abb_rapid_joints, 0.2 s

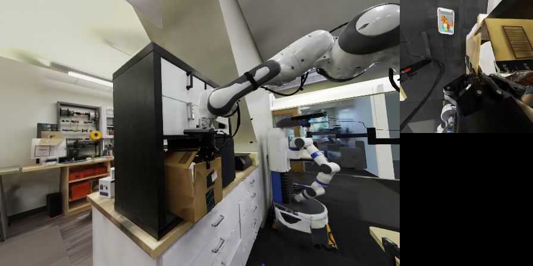R joints -13 25 19 -91 -10 120 101, 698 25 244, 9 -1 -100, 99 -5 9, 8. Camera 380 524 370, 57 -82 5, -82 -57 -5
MoveAbsJ [-13.3,24.8,18.7,-91.3,-10.0,120.2,100.5], vmax, fine, tool0;
g_MoveTo 8.3;

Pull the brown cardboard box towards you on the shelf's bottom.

MoveAbsJ [-14.1,21.5,19.2,-94.5,-8.6,120.1,100.0], vmax, fine, tool0;
g_MoveTo 0.1;
